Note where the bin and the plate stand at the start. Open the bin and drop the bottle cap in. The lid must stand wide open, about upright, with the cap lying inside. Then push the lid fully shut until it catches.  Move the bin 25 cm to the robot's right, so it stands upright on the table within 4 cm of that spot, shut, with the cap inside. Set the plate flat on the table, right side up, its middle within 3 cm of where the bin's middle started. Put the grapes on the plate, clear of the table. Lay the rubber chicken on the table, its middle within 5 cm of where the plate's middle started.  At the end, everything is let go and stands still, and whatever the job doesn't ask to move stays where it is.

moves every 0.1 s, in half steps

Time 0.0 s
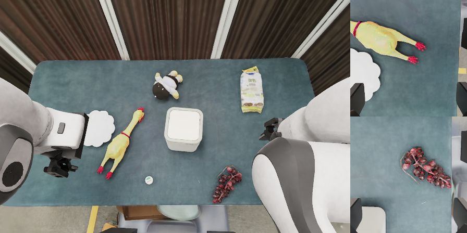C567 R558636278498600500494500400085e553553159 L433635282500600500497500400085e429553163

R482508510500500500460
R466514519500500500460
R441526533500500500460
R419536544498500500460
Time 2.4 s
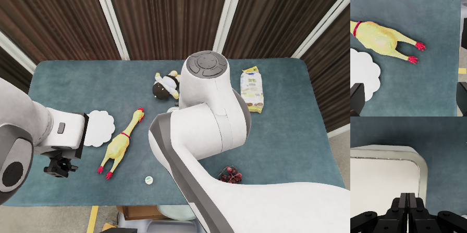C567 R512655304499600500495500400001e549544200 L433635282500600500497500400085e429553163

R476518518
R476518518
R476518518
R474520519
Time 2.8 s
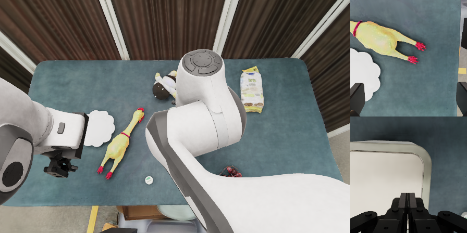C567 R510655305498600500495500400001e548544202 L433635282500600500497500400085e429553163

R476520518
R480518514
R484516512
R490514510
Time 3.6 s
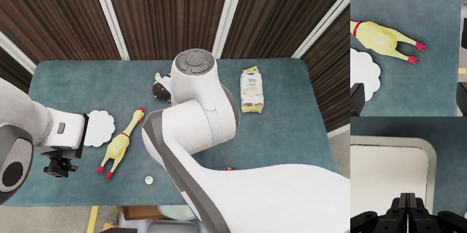C567 R507657307499600500494500400001e548545205 L433635282500600500497500400085e429553163

R492510506
R496506504
hold
hold
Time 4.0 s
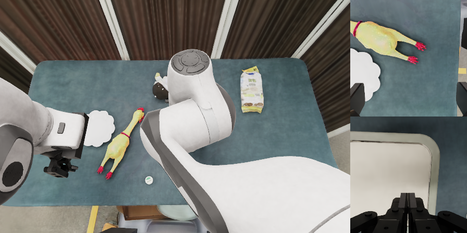C567 R506658307500600499494499400001e548545207 L433635282500600500497500400085e429553163

R504496498
R504496498
R504496498
R504496498
R504496498
R504496498
R504496498
R504496498
R504496498
R504496498
R504498496
R504500496
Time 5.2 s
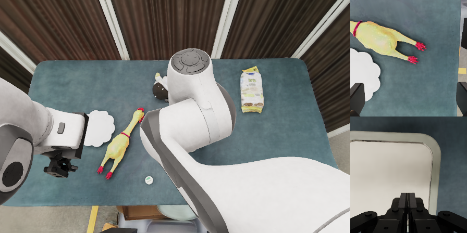C567 R506658308500600500494500400001e548545207 L433635282500600500497500400085e429553163

R504500496
R504502496
R504502496
R500520492500504500499
R498536488500508500499
R498556490500508500499
R494570496
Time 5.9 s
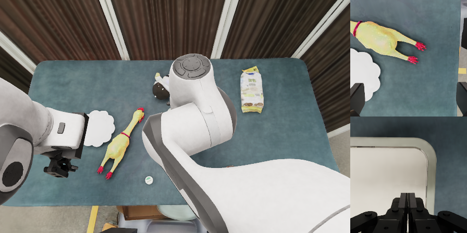C567 R508661306500600500491500400001e548545207 L433635282500600500497500400085e429553163

R490568500
R486562504
R484552506
R484544508
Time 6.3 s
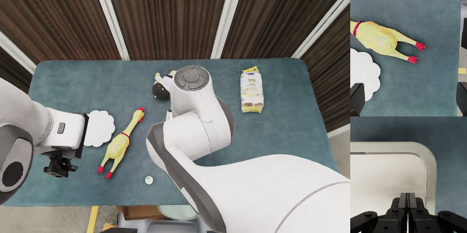C567 R508668305501600499491499400001e547546210 L433635282500600500497500400085e429553163

R484540508
R484540508
R484542506
R484542506
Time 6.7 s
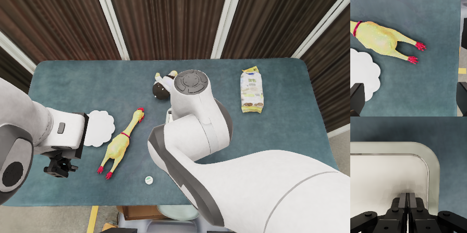C567 R508671305501600500491500400001e547546213 L433635282500600500497500400085e429553163

R484536506
R484534506
R484516506
R484498508
R484474506
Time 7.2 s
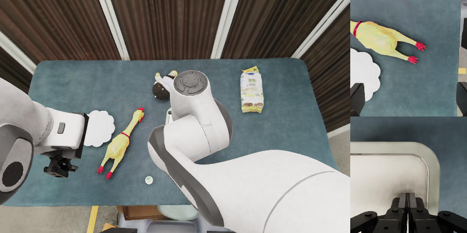C567 R508671305501600500491500400001e547546212 L433635282500600500497500400085e429553163

R484448506
R484424498
R482408490
R482414484
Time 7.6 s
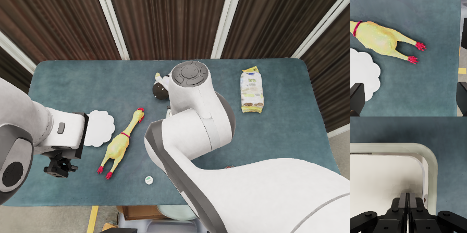C567 R509662306503600501490501400001e548545207 L433635282500600500497500400085e429553163

R478426480
R478454482498498506499
R476478489496498506499
R476494493496498508499
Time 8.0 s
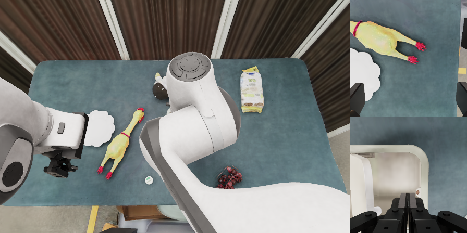C567 R509654304504600502490503401001e548544201 L433635282500600500497500400085e429553163

R476502495494498508499
R476504495494498508499
R476504496494498508499
R478502498496498506499
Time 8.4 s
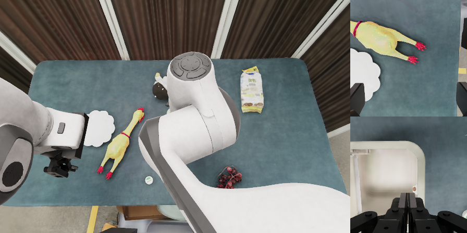C567 R508654303502600501490501401001e548544200 L433635282500600500497500400085e429553163

R484502500
R490502504
R494502506
R498502506
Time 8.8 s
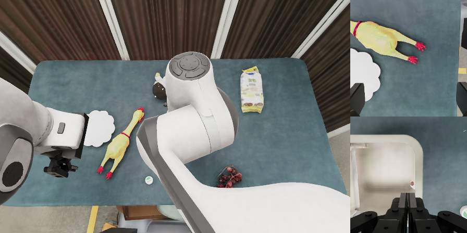C567 R506654303500600500491500400001e548544201 L433635282500600500497500400085e429553163

R498502504
hold
hold
hold
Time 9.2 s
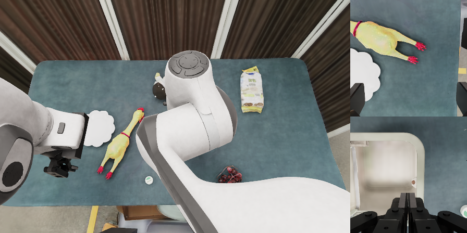C567 R506654303500600500491500400001e548544202 L433635282500600500497500400085e429553163

hold
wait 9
R490504486500500500540 L492510506498494498460
R477510472500500500540 L484518512494488494460
R457518453500500500540 L474532523490478490460
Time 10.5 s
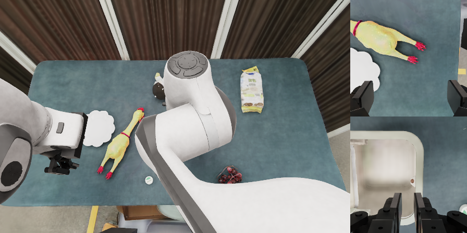C567 R504655302500600499491499400019e548544202 L432636282501600500499500400062e429552164

R441526435500500500540 L465546533486470486461
R443528433502502500535 L469548537484470486475
R443530431504504500523 L469550543484470484487
R445532433506504500512 L471550547482468484500
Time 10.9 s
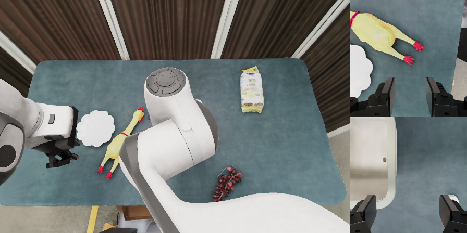C567 R495658294500600497492497400060e546545201 L427642285507600494511494401030e429549172

R445534431506504500500 L469548549482468484500
R447542433506504500500 L467550549482466484500
R447550433506504502500 L465550551482466484500
R451556437506504502500 L465550549482466484500
